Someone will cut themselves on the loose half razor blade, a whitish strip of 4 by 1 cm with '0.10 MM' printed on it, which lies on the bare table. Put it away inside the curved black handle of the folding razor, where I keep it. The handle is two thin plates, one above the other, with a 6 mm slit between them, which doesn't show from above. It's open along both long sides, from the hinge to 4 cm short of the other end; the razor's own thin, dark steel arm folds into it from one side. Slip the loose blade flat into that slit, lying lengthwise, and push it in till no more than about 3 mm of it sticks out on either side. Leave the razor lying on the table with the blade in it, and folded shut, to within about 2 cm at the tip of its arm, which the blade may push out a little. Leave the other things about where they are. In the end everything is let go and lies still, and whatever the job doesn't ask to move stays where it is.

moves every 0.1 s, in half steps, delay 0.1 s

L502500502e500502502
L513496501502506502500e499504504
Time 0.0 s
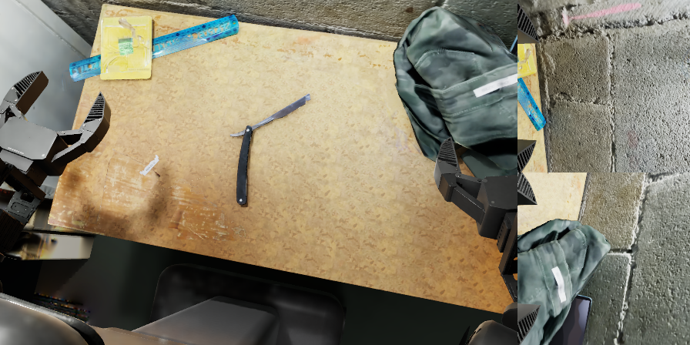C578 R552660291495556582600499507094e527649171 L416662316534527590594499465095e371639178

L528494504507514505500e498508511
L540492506510520508500e498512517
L552492503510526510500e499516523
L562492501513532513500e498518527
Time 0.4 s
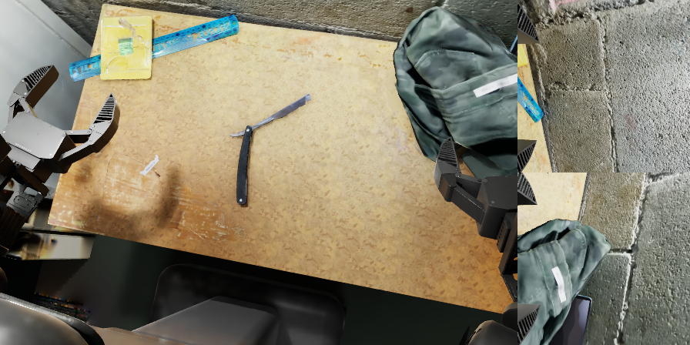C578 R552660291495556582600499507094e527649171 L424660316545524586588507452095e371641181

L569496495514536517500e499520531
L576504490514542519500e498522535
L580512482513546524500e498524539
L578526475513548530500e497524544
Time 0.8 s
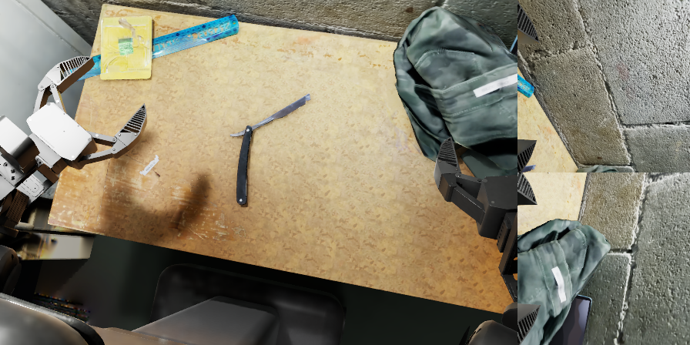C578 R552660291495556582600499507094e527649171 L439661313565525571567525430095e370645188

L575536467511550532500e498522546
L565550461510552537500e498522548
L552562458507552541500e497520550
L533574456506550546500e497518552
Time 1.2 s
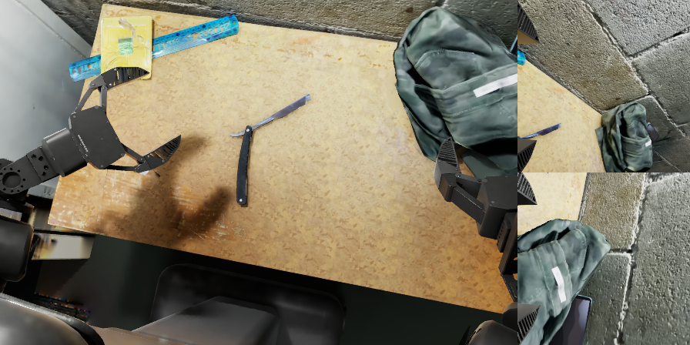C578 R552660291495556582600499507094e527649171 L452672305579542545527543414095e370649197

L515582458505548550500e497516552
L495588460500546555500e499516553
L476586466498542556500e499514553
L458582475498538556500e499512551
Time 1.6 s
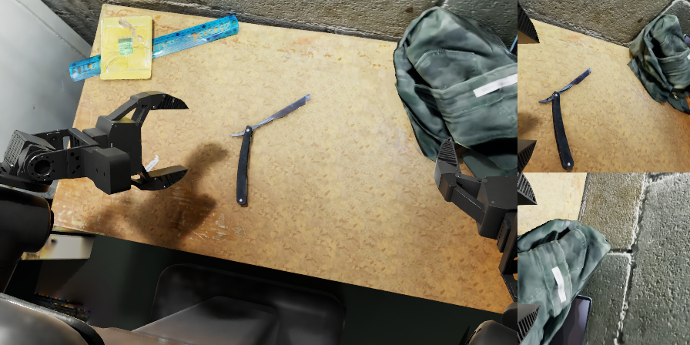C578 R552660291495556582600499507094e527649171 L451690295567572520478544413095e369652207

L441578482496534558500e499508549
L430566491496528556500e498506548
L425552496495524552500e497504544
L422540501495520550500e498504539
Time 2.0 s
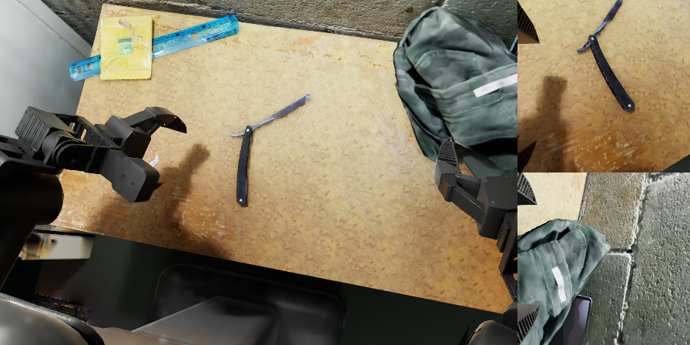C578 R552660291495556582600499507094e527649171 L436705292534594505445524420095e369654216

L426530506498516546500e499502535
L434520506498512539500e498500529
L444512506497508531500e499500523
L461504507497504523500e500500518
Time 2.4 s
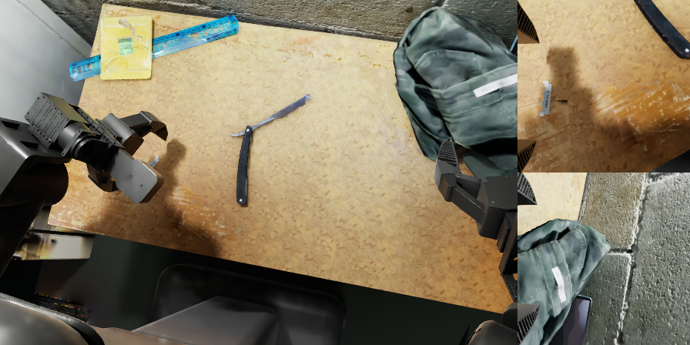C578 R552660291495556582600499507094e527649171 L422710292506600500434504425095e369654222

L477502505499502513500e500500510
L492500502e498500502
L496500501
hold
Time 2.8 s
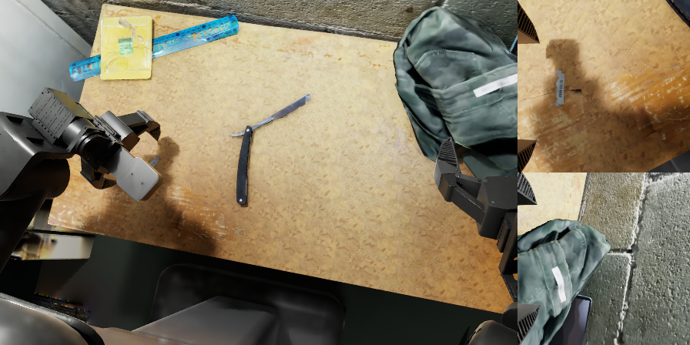C578 R552660291495556582600499507094e527649171 L419710293501600500433500426095e369654224

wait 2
L500508502503500503460
L501516504503500503460
L506516499500500502462
L506514501500500502477e486494511
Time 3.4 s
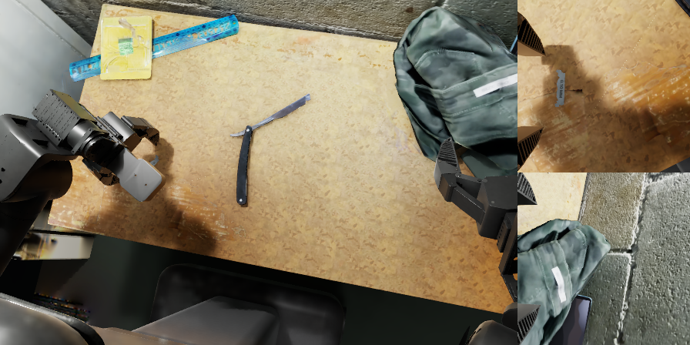C578 R552660291495556582600499507094e527649171 L419712293498600501433499426059e369654224

L508514500502502500492e483494514
L504512501
L504512499
L502512500500500502500
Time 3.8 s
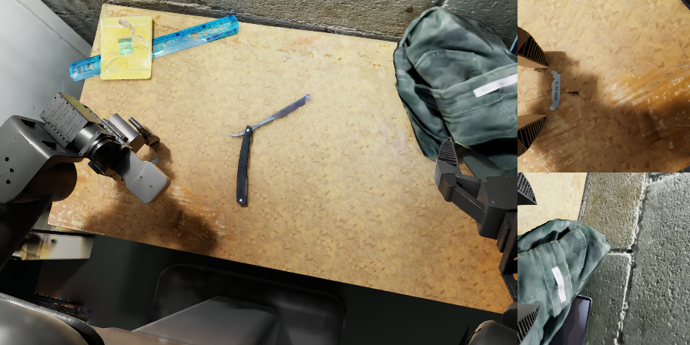C578 R552660291495556582600499507094e527649171 L420715294498600502432500426052e367653226

L502506500
L506502499e492496508
Le492496508
hold
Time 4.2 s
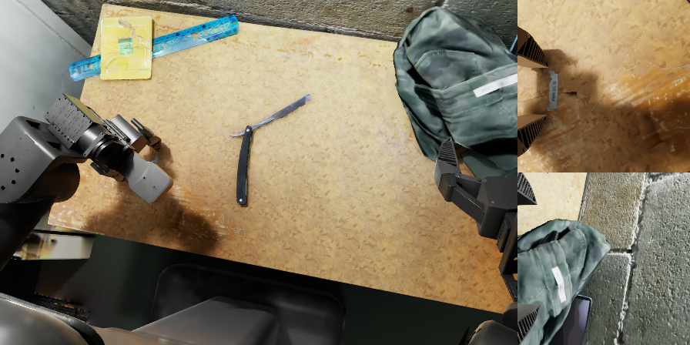C578 R552660291495556582600499507094e527649171 L420715294497600502433499426052e367653226

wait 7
L502500500
hold
hold
hold
hold
L500500500502500500483
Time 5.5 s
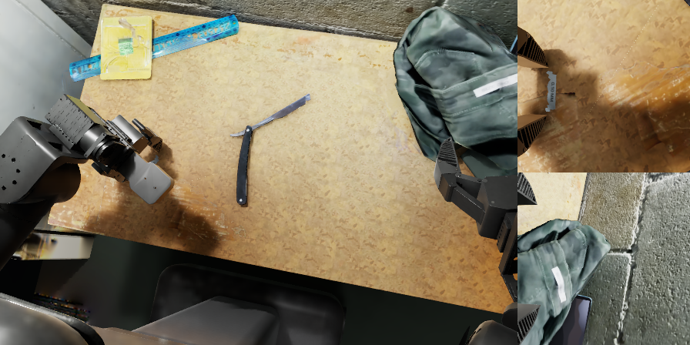C578 R552660291495556582600499507094e527649171 L420715293497600502432499426052e366653226

L500500500502500500483
L499502496500500500487
L497502497498500500495
L498502498498500500495
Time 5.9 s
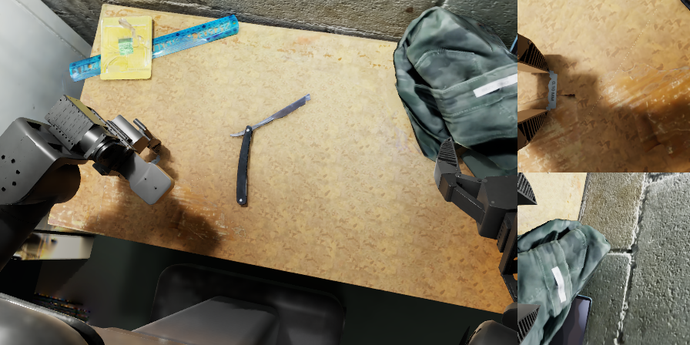C578 R552660291495556582600499507094e527649171 L421715294498600503432500426041e366653226

L498502498500500500494
L498502498500500500504
hold
hold
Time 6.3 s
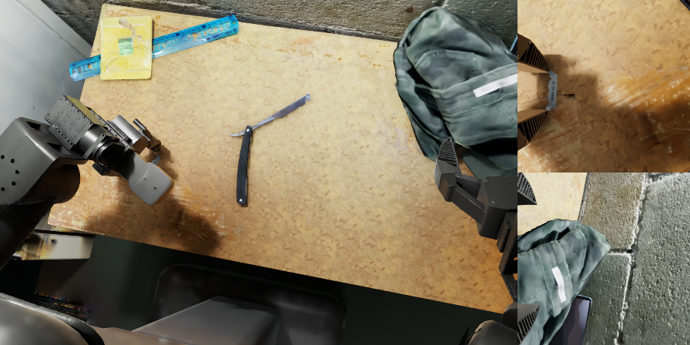C578 R552660291495556582600499507094e527649171 L421715294498600503432501426041e367653226

hold
L498492500
L498484502498498500500
L507472503497488497500
L518464506496480493500
L515476505499488494500e500500510
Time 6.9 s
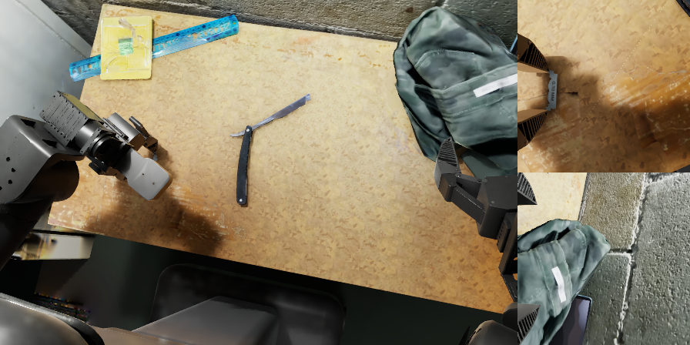C578 R552660291495556582600499507094e527649171 L421711293499600499438499421041e367653226

L508490507e488496513
L503496503
L507496503
L505496503
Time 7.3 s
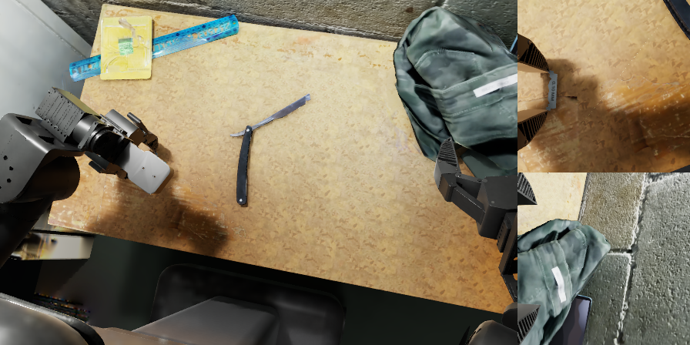C578 R552660291495556582600499507094e527649171 L421711293499600499439499421041e367653227

L505496503
L502496502
hold
hold
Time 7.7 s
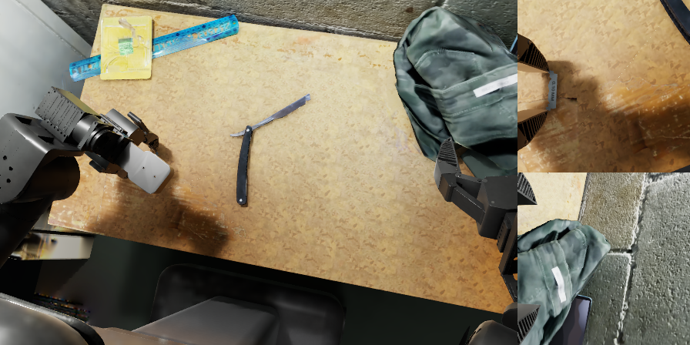C578 R552660291495556582600499507094e527649171 L422710293500600500439500421041e367653227

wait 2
L504500501e500500502
L515500503500496498500e506502507
L531500501499494496500e509504514
L548500502497492495500e515504523
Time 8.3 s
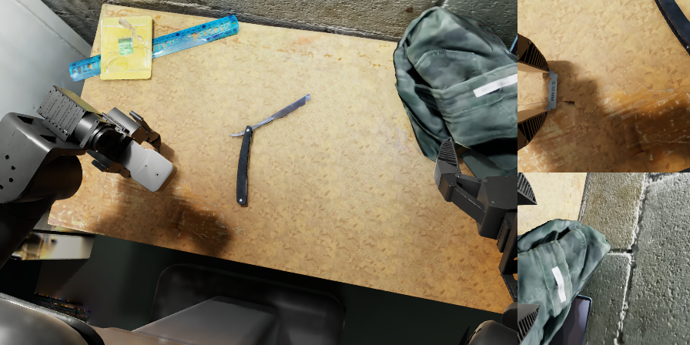C578 R552660291495556582600499507094e527649171 L425710294502600499441500419041e368654229

L558498502496488493500e519504531
L566496500496486491500e522504536
L571498497494486491500e523502540
L572498494494484493500e528502545
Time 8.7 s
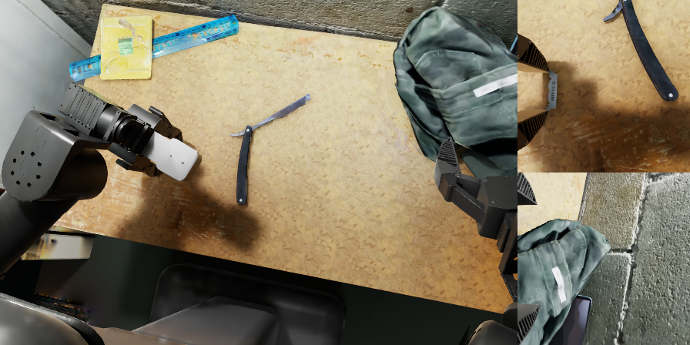C578 R552660291495556582600499507094e527649171 L437709294508600496451501413041e372654236

L570498493495484497500e529500549
L566500492495484497500e530496551
L558500491496484499500e528494551
L547502490498482502500e527492549
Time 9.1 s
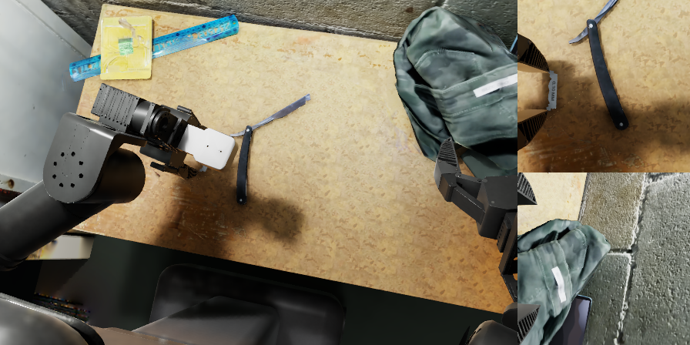C578 R552660291495556582600499507094e527649171 L450709292511599494463499407041e377653246

L541504489499482504500e527490549
L531506491501482504500e527488547
L520506496501484506500e524486544
L511508495502486508500e521486540
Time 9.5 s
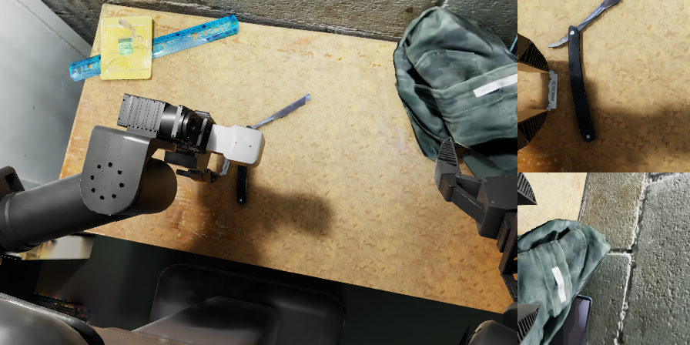C578 R552660291495556582600499507094e527649171 L456710291509599495477498403041e382651255

L506508499504486507500e520486536
L500506500506488507500e515486531
L497506503505490505500e512488526
L497504503503492505500e510492518
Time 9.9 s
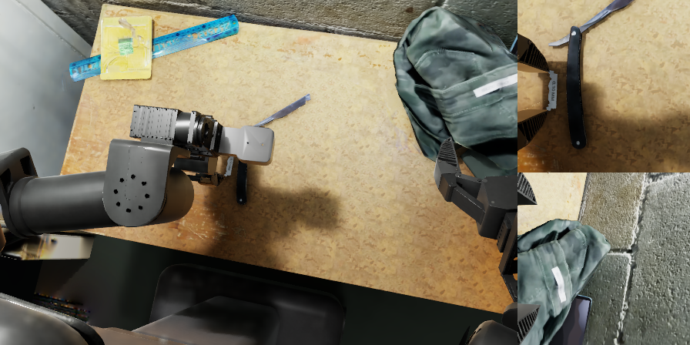C578 R552660291495556582600499507094e527649171 L457712290505600499487499401041e385649261

L496502501501494504500e508496510
Le503498503
hold
hold
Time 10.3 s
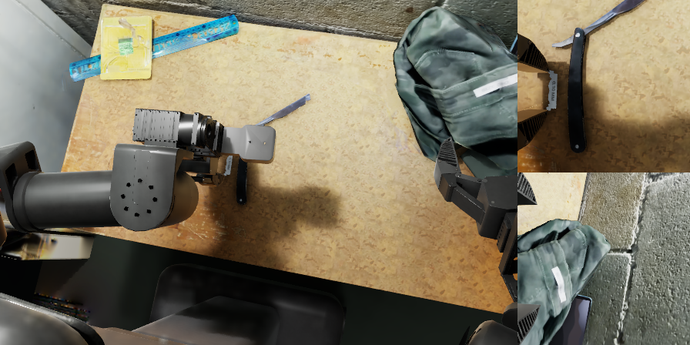C578 R552660291495556582600499507094e527649171 L456712291504600499489500401041e387648262

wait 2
L504506501
L508510500500500502500
L510510498
L508508498500500502500
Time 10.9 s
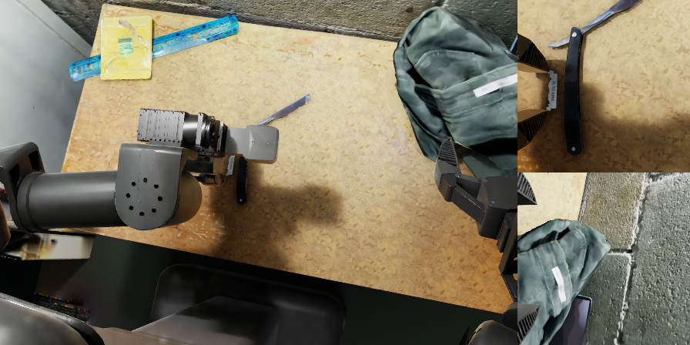C578 R552660291495556582600499507094e527649171 L457713290503600499489500401041e388648262

L508504500
L510502500
L513500501
L515500501
